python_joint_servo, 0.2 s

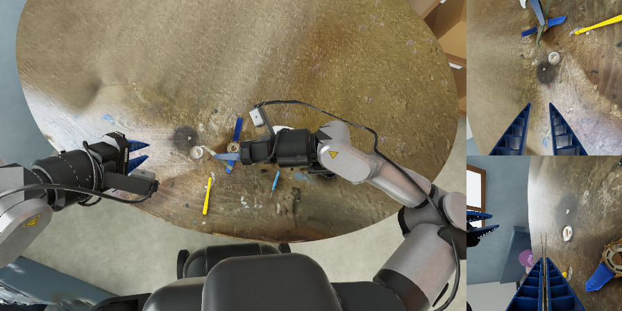R joints -49 -64 42 -115 64 -40 114, 345 29 76, 7 92 -38, 26 -39 -88, 5. L joints 50 109 76 -128 -60 -54 -18, 353 200 152, 40 -46 -79, -79 25 -55, 25. Camera 202 3 759, 21 -1 -98, -7 -100 0
right.servo_j([-0.861, -1.121, 0.730, -2.009, 1.109, -0.695, 1.998])
right.gripper.move(0.005)
left.servo_j([0.869, 1.897, 1.330, -2.242, -1.044, -0.941, -0.317])
left.gripper.move(0.025)

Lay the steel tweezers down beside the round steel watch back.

right.gripper.move(0.004)
left.servo_j([0.800, 1.711, 1.263, -2.225, -0.976, -1.028, -0.249])
left.gripper.move(0.026)
